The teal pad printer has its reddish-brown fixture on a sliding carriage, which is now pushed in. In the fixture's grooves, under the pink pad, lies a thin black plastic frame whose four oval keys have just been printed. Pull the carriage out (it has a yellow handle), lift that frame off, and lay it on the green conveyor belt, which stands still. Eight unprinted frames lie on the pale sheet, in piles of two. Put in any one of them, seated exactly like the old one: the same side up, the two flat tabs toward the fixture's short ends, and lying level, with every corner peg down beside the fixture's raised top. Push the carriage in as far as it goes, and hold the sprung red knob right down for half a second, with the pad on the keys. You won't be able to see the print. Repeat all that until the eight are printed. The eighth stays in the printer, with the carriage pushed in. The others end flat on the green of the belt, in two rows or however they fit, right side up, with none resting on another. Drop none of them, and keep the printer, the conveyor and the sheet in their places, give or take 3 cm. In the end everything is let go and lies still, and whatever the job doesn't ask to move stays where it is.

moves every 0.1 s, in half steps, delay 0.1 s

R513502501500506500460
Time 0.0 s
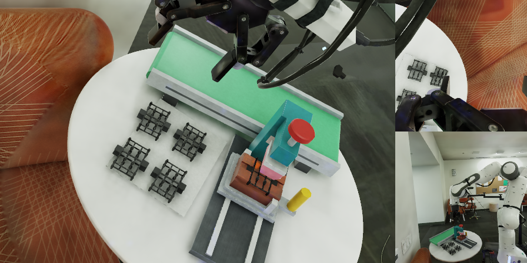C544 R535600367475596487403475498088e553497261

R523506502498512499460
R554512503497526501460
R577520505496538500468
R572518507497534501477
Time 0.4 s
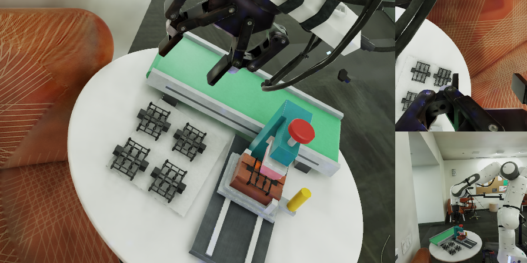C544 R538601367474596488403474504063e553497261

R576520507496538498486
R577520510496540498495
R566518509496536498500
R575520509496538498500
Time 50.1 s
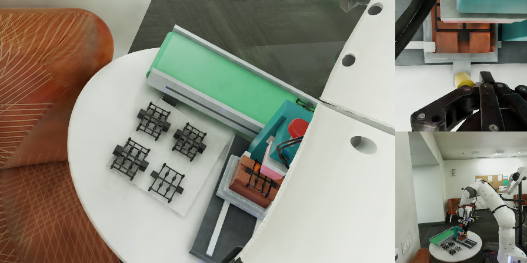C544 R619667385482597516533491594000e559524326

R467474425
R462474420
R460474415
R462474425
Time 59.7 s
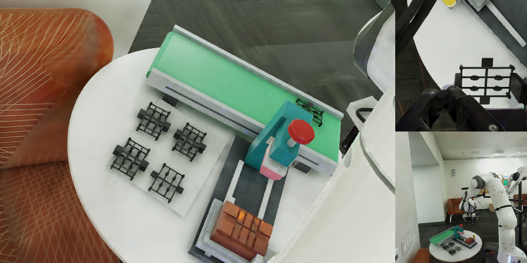C544 R627642374501600503456497590062e556508307

R543534582492458503490
R537534577492462503490
R532538583492462503490
R527542588494458504490
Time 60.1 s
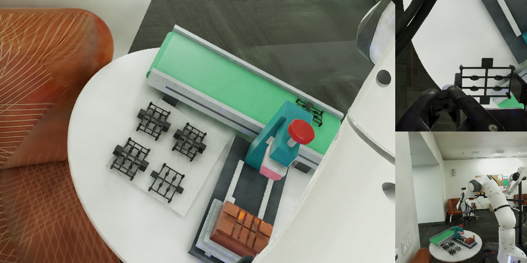C544 R633643385502600503440499580062e558514315

R522540581494462504490
R517544585493460506490
R513548590493458506490
R510546582493462506490
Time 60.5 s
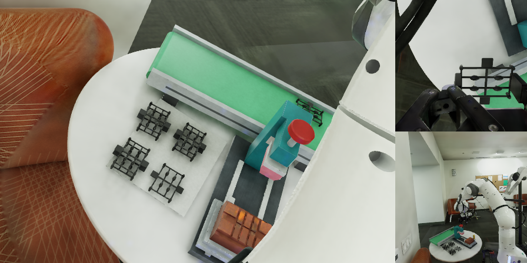C544 R635645396502600502426500567062e560520322

R509552584494462504490
R509556588494458504490
R508554577494462504490
R508560572493462506490
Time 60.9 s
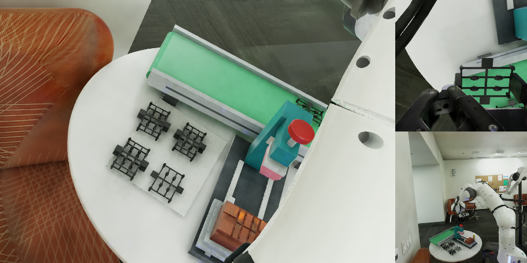C544 R635648408502600502415501552062e563527328

R511562562493466506490
R509560555494468504490
R509556546494472504490
R506554534494476504490
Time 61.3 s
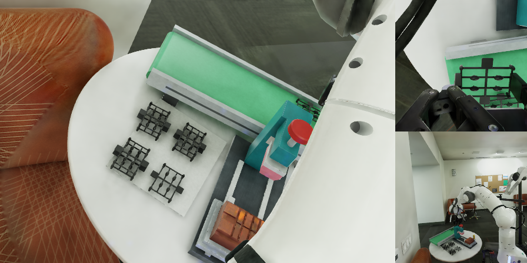C544 R635653417502600503408500539062e566535332

R505552522494480504490
R504550515492482503490
R504550511492484503490
R503546508492486503490
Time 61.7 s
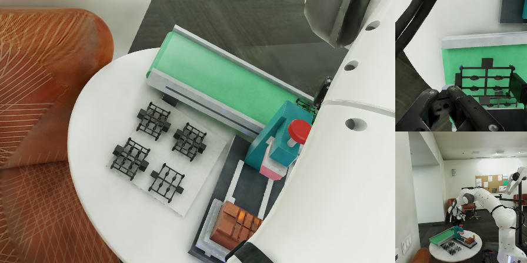C544 R636657421502600503405501531062e568539335

R502546505494490504490
R501546503494492504490
R502544501494494504490
R502538501494494504490
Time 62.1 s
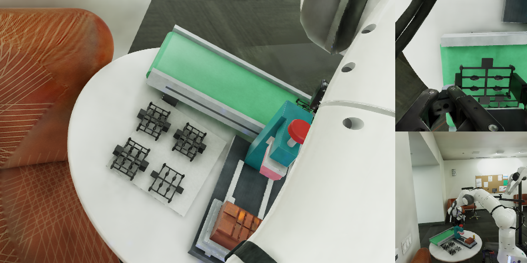C544 R636660421502600502404501529062e568542336

R502534501494494504490
R502530501494494504490
R500528500494494504490
R500528500494494504490
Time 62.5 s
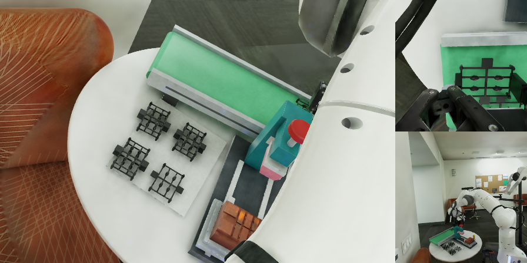C544 R636660422502600502404501528062e569543336

R499528497494494504490
R501526498496496505490
R503518499
R504508502
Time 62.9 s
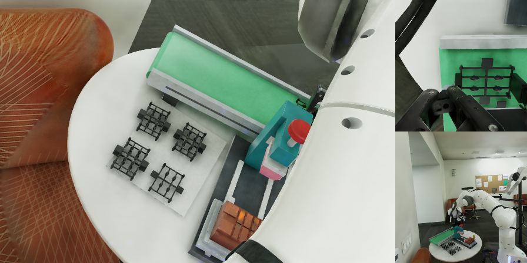C544 R636664421500600500404500527062e570545337

hold
R498496504
R496494500
R496498498
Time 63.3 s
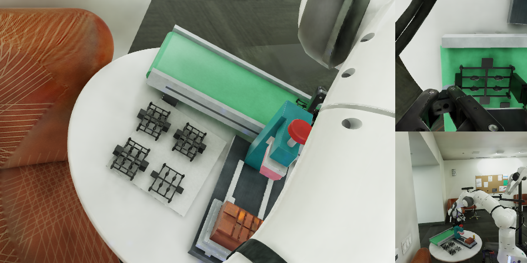C544 R637664422499600500403499526062e571546337

R497498496
R497498496
R497498496
R497498496
R497498496
R497498496
R498504495
R498510495
R498512495
R497514496
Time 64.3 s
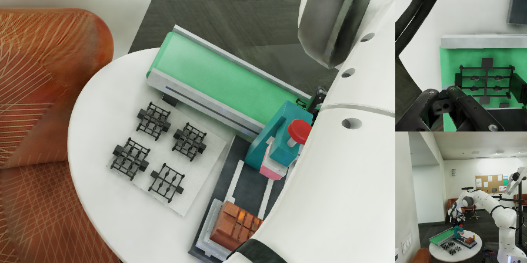C544 R636665421499600499403499526062e571546337

R498512499
R501510503
R503508504502500496517
R503506504502500496517
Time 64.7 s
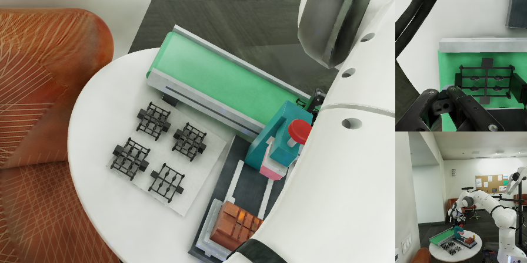C544 R636666421499600499403499526062e571546337

R503506504502500496517
R503506504502500496510
R504496502
R502486501
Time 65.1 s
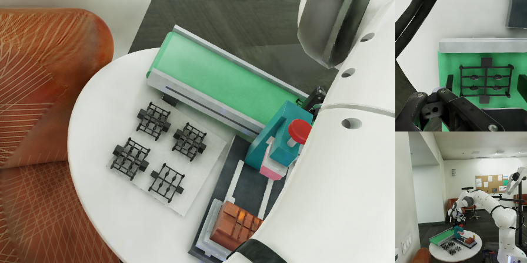C544 R636666421499600499403499526079e571546337

R499468497501506498500
R497450496501512498500
R481420493501528498500
R465396490500542500500
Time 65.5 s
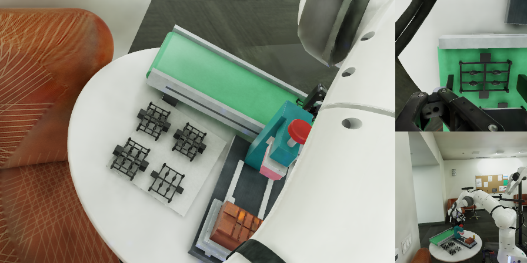C544 R636663422500600500404500528078e570545337

R436384486497552501510
R414382480496556503510
R398392477496558503508
R390404471496560505500
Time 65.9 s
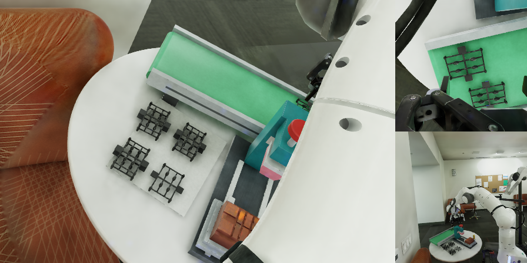C544 R629649424501600501413500550089e563536334

R393422465496556505500
R399436461496554505500
R415450460496546503500
R416460458496544503500
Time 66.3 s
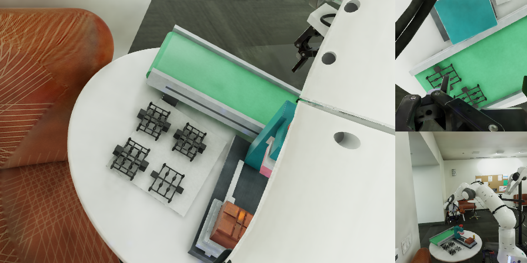C544 R613638423501600501430500571088e553526329

R414466457498544504500
R421470461499540502500
R419478462499542502500
R415486460500544500500
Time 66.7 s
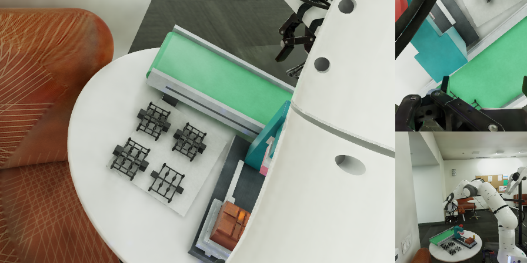C544 R601635420500600499445501583088e547520324

R422492464502540501500
R423504462502542501500
R423512457502544501500
R433514460502542501500
